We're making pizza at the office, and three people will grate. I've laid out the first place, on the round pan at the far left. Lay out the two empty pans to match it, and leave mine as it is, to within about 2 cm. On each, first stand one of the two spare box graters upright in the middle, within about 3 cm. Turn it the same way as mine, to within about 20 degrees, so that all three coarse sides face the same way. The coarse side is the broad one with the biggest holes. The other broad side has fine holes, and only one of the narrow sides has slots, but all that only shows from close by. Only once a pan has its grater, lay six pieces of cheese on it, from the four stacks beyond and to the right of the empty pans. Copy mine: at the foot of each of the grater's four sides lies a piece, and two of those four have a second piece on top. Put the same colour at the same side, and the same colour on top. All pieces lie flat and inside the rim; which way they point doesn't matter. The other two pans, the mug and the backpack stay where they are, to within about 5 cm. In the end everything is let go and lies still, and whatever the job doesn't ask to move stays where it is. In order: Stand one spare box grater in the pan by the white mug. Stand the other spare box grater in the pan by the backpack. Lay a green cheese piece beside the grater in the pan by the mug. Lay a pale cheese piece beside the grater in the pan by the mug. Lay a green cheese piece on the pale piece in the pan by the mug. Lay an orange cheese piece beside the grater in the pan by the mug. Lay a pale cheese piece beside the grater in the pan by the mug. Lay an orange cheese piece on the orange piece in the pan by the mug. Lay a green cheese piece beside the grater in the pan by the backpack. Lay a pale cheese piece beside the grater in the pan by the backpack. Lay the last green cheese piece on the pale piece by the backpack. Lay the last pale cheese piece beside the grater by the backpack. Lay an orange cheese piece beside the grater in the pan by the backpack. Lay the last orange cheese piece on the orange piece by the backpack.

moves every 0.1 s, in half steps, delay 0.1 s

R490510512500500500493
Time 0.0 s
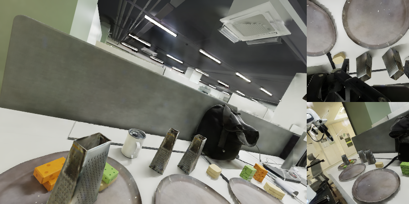C509 R590485317502597525401506485089e655410200

R480520524500500500493
R465536543498504500495
R452548560496508501500
R456542559496510499500
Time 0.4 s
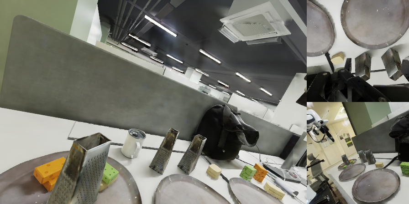C509 R588488319501597525401505485082e653409203

R452544568496512499500
R449544573494516499500
R443546578494518499500
R440548582492520500500
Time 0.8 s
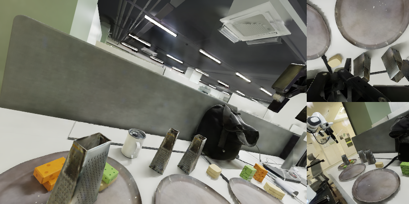C509 R583495326502598522401505491083e647405215

R437552585492520501500
R435552586492520501500
R435554586492520501500
R435554586490520502500
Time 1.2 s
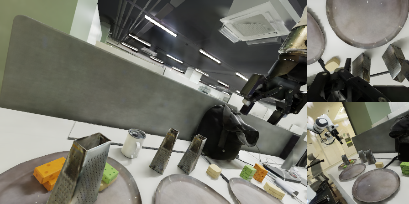C509 R575503335504598517400504499083e641404231

R435554586491522504500
R433554586493522503500
R435554586493522503500
R434554584493520503500
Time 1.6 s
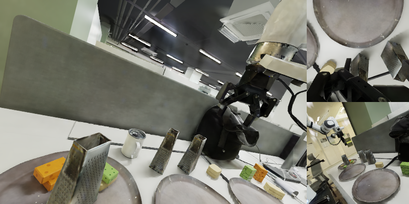C509 R568511345504599512400503509083e636406248

R434554584491520504500
R434554582491520504500
R434554580491522504500
R435554577490522502500
